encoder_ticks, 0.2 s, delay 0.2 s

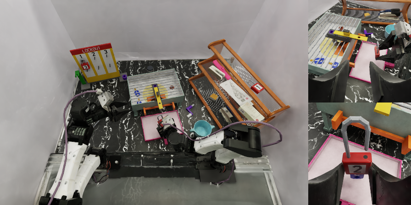R joints 77 82 18 49 47 2, 193 -24 100, 86 47 -18, 50 -85 16, 42. L joints -7 34 40 -16 54 6, 190 147 290, 49 -86 -10, -87 -50 1, 36. Camera -192 2 962, 51 2 -86, 1 -100 -2
2919,2982,2247,2609,2588,2074,42,1974,2430,2506,1870,2657,2118,36

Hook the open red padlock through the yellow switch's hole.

2879,3000,2266,2716,2582,2092,0,1980,2433,2508,1870,2658,2118,36
